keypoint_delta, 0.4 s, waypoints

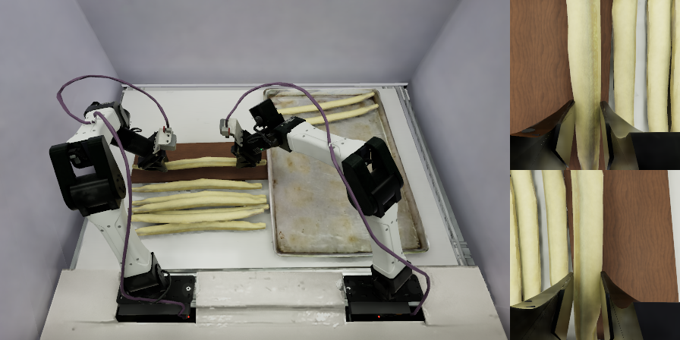R -49 773 476, -76 64 2, 5 2 100, 27. L -277 783 470, 66 75 4, 8 -2 -100, 26. Camera 859, 1 87 50, 100 -1 0

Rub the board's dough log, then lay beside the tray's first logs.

R495533506492490518490488488 L493526504502496518503496490
